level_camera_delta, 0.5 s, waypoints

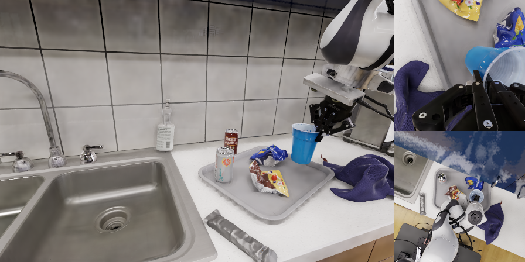R 372 190 550, -13 96 26, -38 -29 88, 7. Camera 473, 0 31 95, 100 -2 0

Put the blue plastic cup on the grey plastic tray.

R502538500499501497501
